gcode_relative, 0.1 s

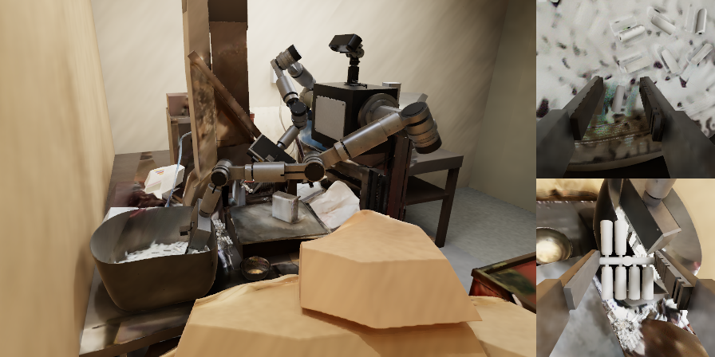R 438 96 190, 75 31 -59, 66 -48 58, 45. L 664 139 -7, 34 -23 -91, -18 -97 17, 30. Camera 748 1148 617, -32 -88 -34, -94 34 0

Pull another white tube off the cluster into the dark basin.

T1 G91 G1 X0.0 Y0.0 Z0.0 A0.0 B0.0 C0.0 S29.9
T2 G91 G1 X0.0 Y-0.2 Z3.0
